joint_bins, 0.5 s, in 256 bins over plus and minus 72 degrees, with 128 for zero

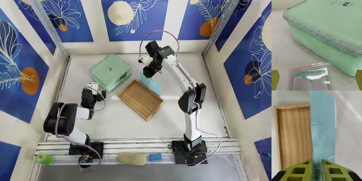R joints 28 118 124 -78 -9 -16, 396 -70 215, 19 29 -94, 71 -70 -7, 8. L joints -6 91 19 48 -3 4, 378 277 79, 91 -4 -41, -8 -99 -9, 93. Camera -152 -2 965, 50 1 -86, -2 -100 -2

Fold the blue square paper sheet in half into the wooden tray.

155 122 123 128 137 149 0 128 128 128 128 128 128 255
